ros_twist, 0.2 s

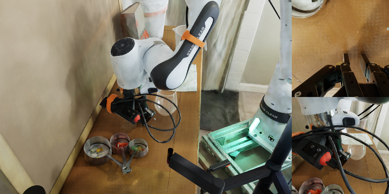R 187 462 16, 9 -18 -98, 88 47 -1, 24. Camera -415 715 680, 70 -32 -64, -41 -91 0

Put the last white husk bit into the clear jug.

twist: {linear: {x: 0.001, y: -0.003, z: -0.001}, angular: {x: 0.00, y: 0.00, z: 0.00}}
gripper: {position: 0.024}
